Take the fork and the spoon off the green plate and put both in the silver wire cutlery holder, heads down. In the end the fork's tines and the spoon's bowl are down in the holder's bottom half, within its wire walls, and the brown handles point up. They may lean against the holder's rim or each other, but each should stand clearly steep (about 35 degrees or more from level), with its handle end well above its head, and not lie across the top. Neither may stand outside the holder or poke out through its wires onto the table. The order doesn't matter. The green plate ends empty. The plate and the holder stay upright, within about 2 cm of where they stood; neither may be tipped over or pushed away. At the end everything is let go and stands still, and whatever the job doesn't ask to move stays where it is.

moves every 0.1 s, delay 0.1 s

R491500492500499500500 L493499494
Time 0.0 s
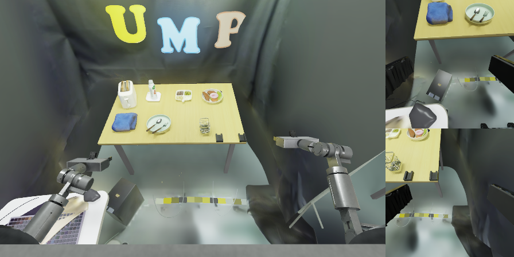C548 R628708415500568573600500500096e631670277 L369726394500570572600502498096e364672256 E500548

R482500483500498500500 L487498487500499500500
R471501471500496500500 L478498478501498500488
R463502464500495500500 L471497472501497500488
R459502459499495500500 L467497469500497500486
R457501458499495501500 L467497468500497499489
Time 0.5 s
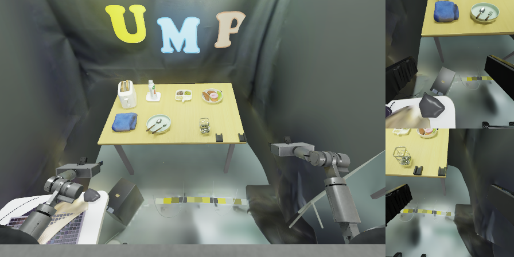C548 R612707399496568573600499507096e627672265 L357724382498569573600502502079e358670245 E500548

R456502458500495501500 L466497467501497499487
R456502457500495500500 L466496467501497500490
R456501457499495500500 L466497467500497500487
R456501457499495501500 L467497467500497500489
R456501457500494501500 L467496467501497500487
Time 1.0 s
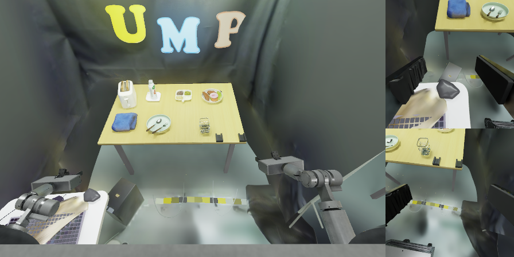C548 R589707377488568572599500516096e619671246 L339722365494568573600501507058e348664228 E500548

R457502457500494500500 L466496467501498500490
R459502459500495500500 L468497469500498500488
R461501462499496500500 L470497471500497500490
R471501471499497500500 L477498478500498500492
R479500480500497501500 L484499484500499500495
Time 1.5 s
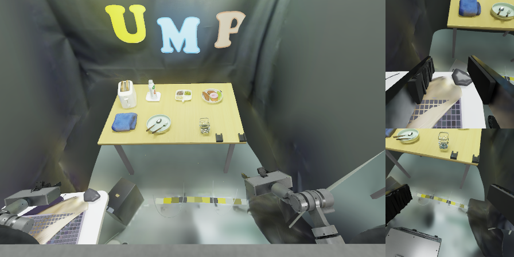C548 R569707358482568571597499525096e612668230 L323720349492567574599500511038e341656215 E500548

R490501489 L492499492
R498501497 L498500498
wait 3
B504498494
B508496488
B513494483
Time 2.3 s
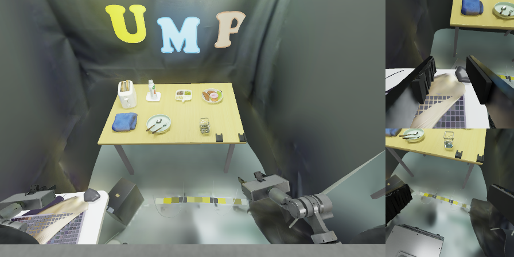C548 R566707355481568571596500527096e612667227 L322720348491567574599500512037e339654213 E500548

B516492480
B518491478
B519491477
B519490477
B519490477
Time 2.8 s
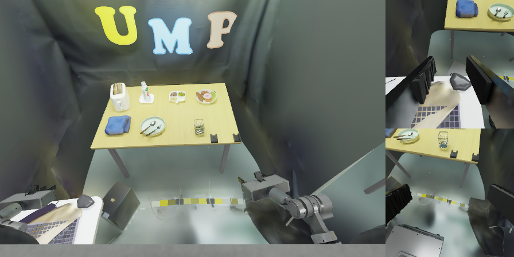C549 R566705356480568571596500527096e612665228 L321718348491567574599500512037e340652212 E500548

B519490476
B519490476
B519491476
B519491476
B519491477
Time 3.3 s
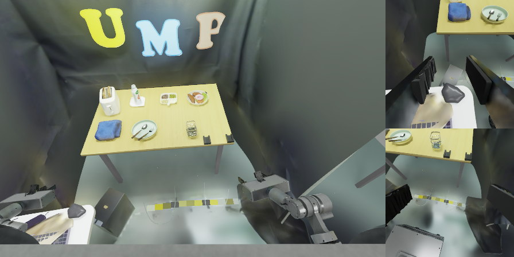C548 R569705356481568571596500526096e614665227 L324718349491567574599500511037e342652213 E500548

B519490477
B519490477
B519490477
B519490476
B519491476
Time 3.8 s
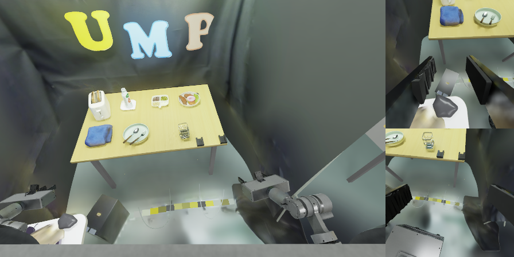C548 R567705354482568571597500525096e610664224 L322718351493567574600500510037e338651215 E500548

B519491476
B519491476
B519491477
B519490477
B519490476
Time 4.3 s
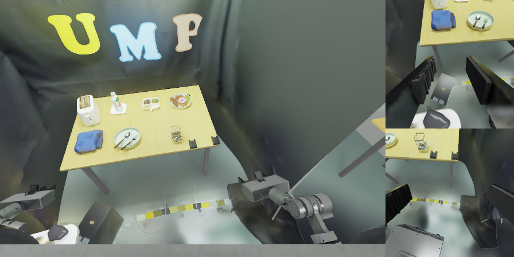C548 R569707351481568571597500526096e614667223 L325720346492567574599500511037e341653210 E500548

B519490476
B519490476
B520491476
B520491476
B520491477
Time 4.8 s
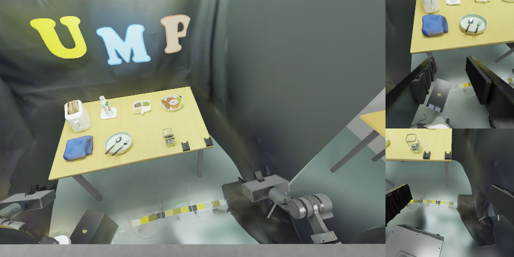C548 R566700356481568571596500526096e611660227 L321713349491567574599500511037e339646213 E500548

B519491477
B519491477
B519491477
B519491476
B519490476
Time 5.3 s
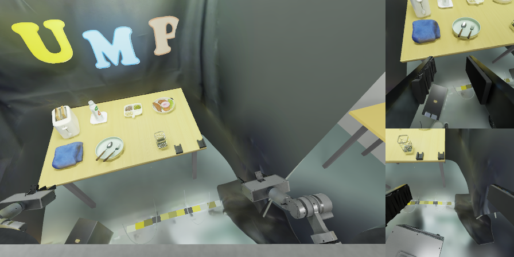C548 R565705355481568571597500526096e609665226 L320718349492567574599500511037e337651213 E500548

B519490476
B519490476
B520491477
B520491477
B520491477
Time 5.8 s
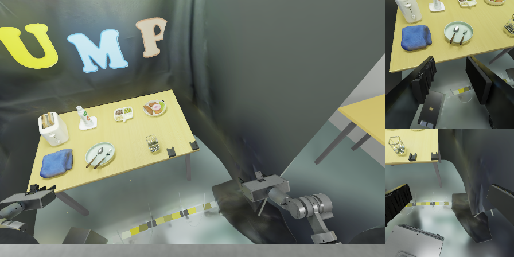C548 R564710356481568571597500526096e609669227 L319723350492567574599500511037e336656215 E500548

B519491476
B519491476
B519491476
B519491476
B520491476
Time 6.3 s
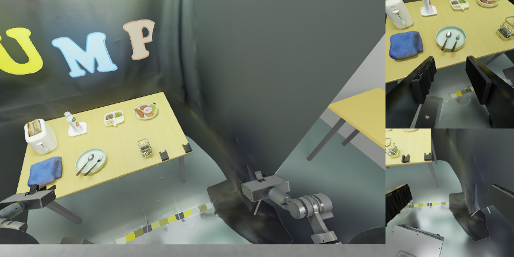C549 R568704354481568571597500525096e612664225 L323717350492567574599500510037e339651214 E500548

B520491477
B520491477
B519491476
B519491476
B519491476
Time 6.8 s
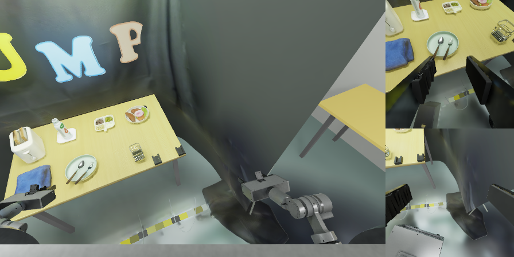C549 R567706355481568571597500525096e611666226 L322719350492567574599500510037e339652215 E500548

B519491476
B520491477
B520491477
B520491477
B519491476
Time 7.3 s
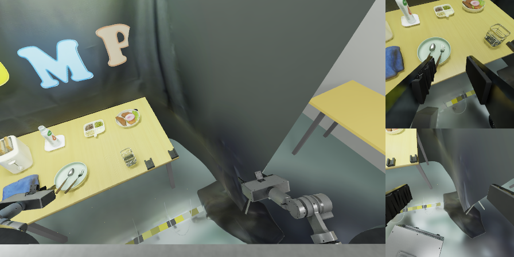C548 R568701355482568571597500525096e611661226 L323714352493567574599500510037e339648216 E500548

B519491476
B519491476
B519491476
B520491477
B520491477
